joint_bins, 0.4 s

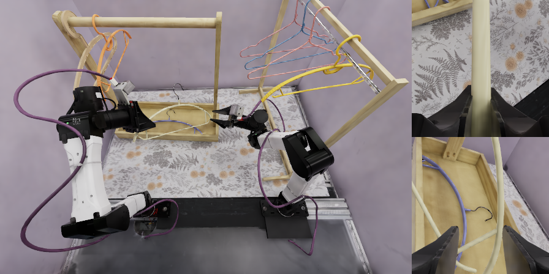R joints 25 103 47 72 -51 -11, 360 1 228, 22 96 17, 87 -28 41, 35. L joints 11 67 91 -73 47 8, 237 230 346, 58 -63 -52, -43 -78 46, 11. Camera -128 24 850, 52 2 -86, 0 -100 -2

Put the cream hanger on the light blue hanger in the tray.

128 128 128 127 128 128 98 128 128 127 128 128 128 0
